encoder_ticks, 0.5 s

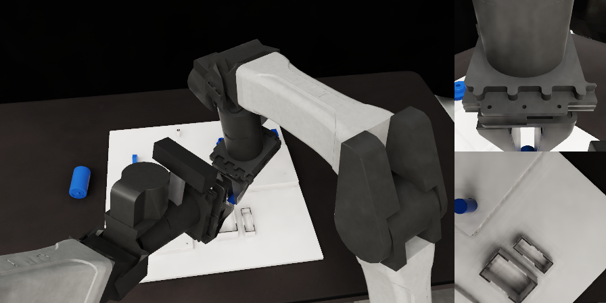R joints 25 115 107 -79 11 74, 344 -80 121, 13 -15 -98, -76 -65 0, 12. L joints -40 88 42 31 10 3, 324 -55 127, 62 -74 -27, -77 -64 -1, 32. Camera -121 10 706, 69 -12 -71, -16 -99 0
2330,3358,3261,1154,2172,2892,12,1593,3051,2522,2397,2160,2083,32

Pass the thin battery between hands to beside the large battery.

2330,3358,3261,1155,2172,2891,0,1590,3067,2520,2408,2152,2071,32
